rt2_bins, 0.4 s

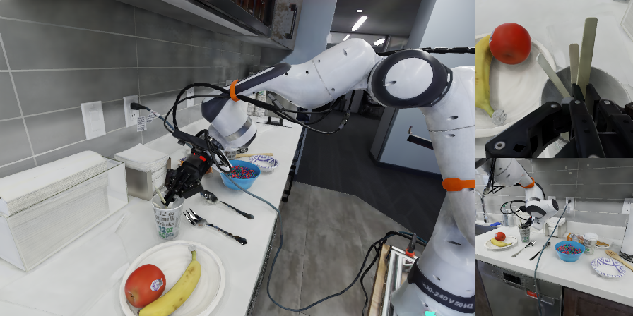R 634 316 112, -6 84 -54, 100 7 0, 10. Camera 202 643 491, 51 -76 -40, -79 -60 11

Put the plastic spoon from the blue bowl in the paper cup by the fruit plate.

0 129 128 129 128 128 128 182
